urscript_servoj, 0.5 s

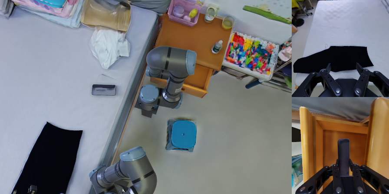R joints -172 -104 -159 4 89 -87, -91 -660 -54, 2 -20 -98, 9 -98 20, 38. L joints -44 -54 -110 -85 70 42, 382 410 416, 48 0 -88, -1 -100 0, 88. Camera -100 10 1718, 7 -21 -98, -94 -33 0
servoj([-2.9965, -1.8094, -2.7694, 0.0642, 1.5572, -1.5204]) # right
rq_move(143) # right
servoj([-0.7679, -0.9470, -1.9221, -1.4798, 1.2171, 0.7396]) # left
rq_move(0) # left

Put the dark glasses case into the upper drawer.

servoj([-3.0019, -2.5263, -2.7234, 0.8280, 1.5523, -1.5264]) # right
rq_move(254) # right
